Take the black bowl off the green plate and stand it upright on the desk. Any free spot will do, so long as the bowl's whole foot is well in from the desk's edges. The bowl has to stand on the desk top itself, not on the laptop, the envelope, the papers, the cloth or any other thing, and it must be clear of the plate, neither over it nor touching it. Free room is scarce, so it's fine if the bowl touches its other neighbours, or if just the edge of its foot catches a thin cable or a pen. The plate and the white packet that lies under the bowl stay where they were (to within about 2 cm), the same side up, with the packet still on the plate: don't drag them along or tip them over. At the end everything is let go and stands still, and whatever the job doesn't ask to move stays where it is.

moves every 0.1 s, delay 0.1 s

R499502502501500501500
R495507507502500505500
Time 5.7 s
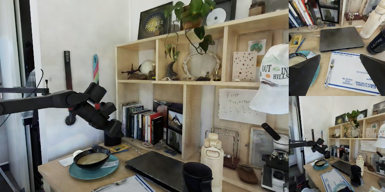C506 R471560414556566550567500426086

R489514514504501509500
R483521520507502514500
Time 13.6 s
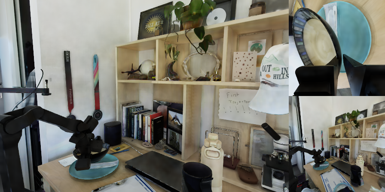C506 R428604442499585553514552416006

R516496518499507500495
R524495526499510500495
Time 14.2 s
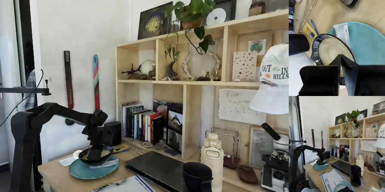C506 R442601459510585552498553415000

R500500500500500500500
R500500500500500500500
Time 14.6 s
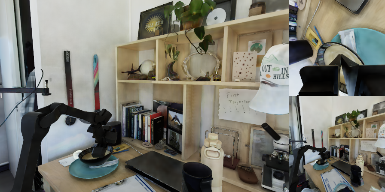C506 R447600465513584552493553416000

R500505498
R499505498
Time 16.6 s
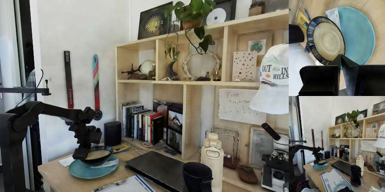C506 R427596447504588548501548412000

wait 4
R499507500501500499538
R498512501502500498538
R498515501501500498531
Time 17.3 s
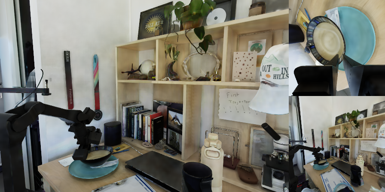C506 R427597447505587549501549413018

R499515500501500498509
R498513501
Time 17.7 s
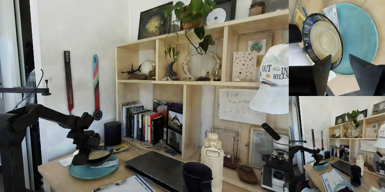C506 R426603447507586550503550414037

R500510503
R501510504
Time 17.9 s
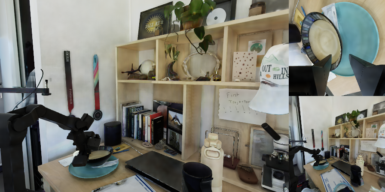C506 R426604448507586550503550414037

R501509504
R500508503
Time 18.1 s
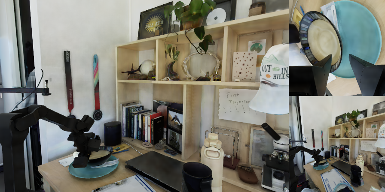C506 R426606448507586550503550414037

R501506503
R500507502
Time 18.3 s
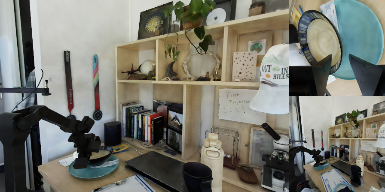C506 R426608449507586550503550414037

R500505502
R500506501
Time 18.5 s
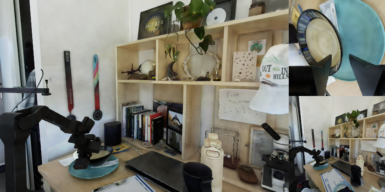C506 R426609449507586550503550414037

R501505502
R501504502
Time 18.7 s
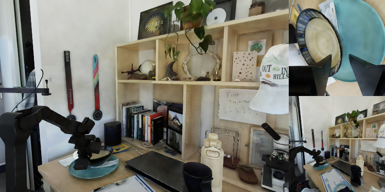C506 R427609450507586550503550414037

R500504502
R500504503
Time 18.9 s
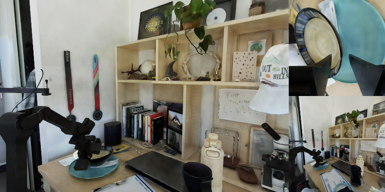C506 R427610450507586550503550413037

R500505503
R501505502
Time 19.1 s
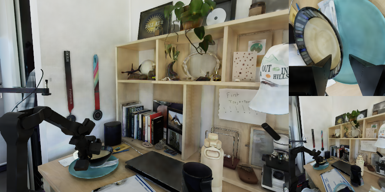C506 R427611451507586550503550414037

R500504502
R500504502
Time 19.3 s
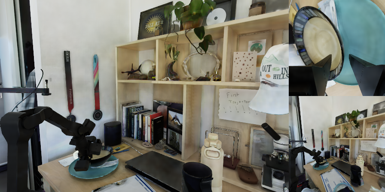C506 R427612451507586550503550414037

R500505502
R500505502
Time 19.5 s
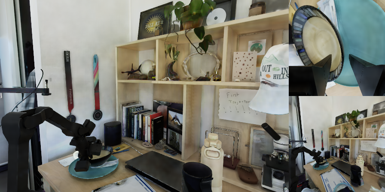C506 R427613452507586550503550414037

R500503501
hold
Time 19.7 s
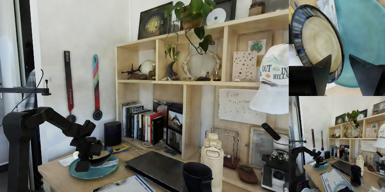C506 R427613452507586550503550414037

hold
hold
R500501500500500499463
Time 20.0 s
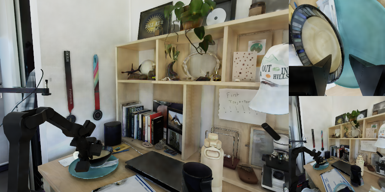C506 R427613452507586550503550414037

R500500500501500499463
R501500500500500500478
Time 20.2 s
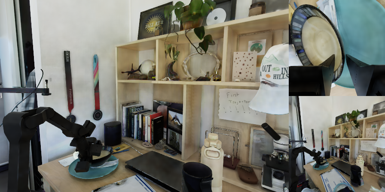C506 R427614452508586550503550413014

hold
R499498501
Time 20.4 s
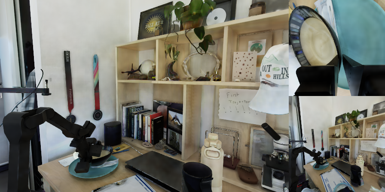C506 R427614451508587549502549413005

R500499501
R500493500
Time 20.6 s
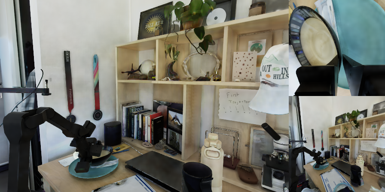C506 R427614452508586550502550413005

R500487501
R499484501
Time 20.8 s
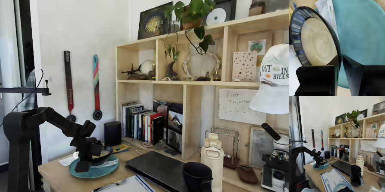C506 R427613451508587549502549413005

R500487501
R501486501
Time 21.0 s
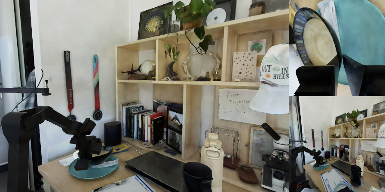C506 R427611451507587549502549413005

R501484501
R500481501
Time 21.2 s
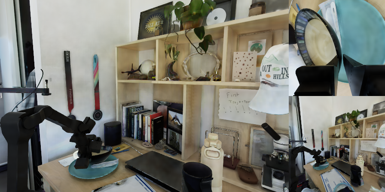C506 R427609451507587548502548413005

R500481502
R500487502
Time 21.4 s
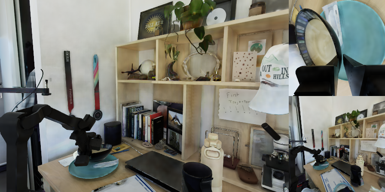C506 R427606451507587549502549413005

R500494501
R500497501
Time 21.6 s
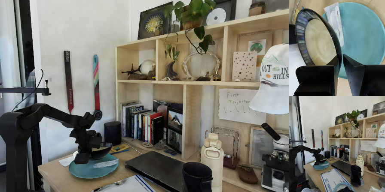C506 R427604452507587549503549413005

R501497501
R500497501
R500497501
R500498501
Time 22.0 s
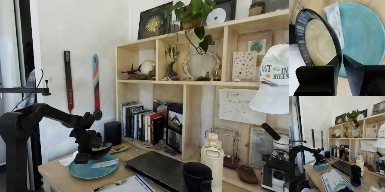C506 R427603451507587549503549413005

hold
hold
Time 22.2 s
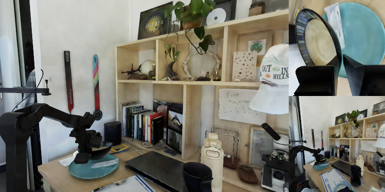C506 R427603452507587549503549413005

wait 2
R503499503
R509498510501502500495
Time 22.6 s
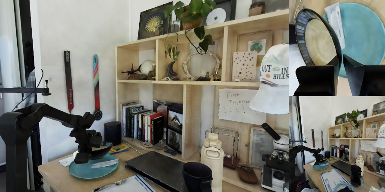C506 R427603452507587549503549413005

R519498520501504501495
R529498528501506502495
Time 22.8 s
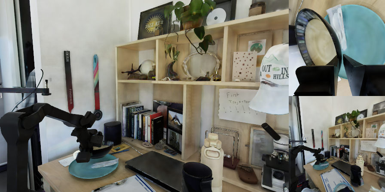C506 R429603454508586550501550413005

R538499533500508502495
R544502536501509502495
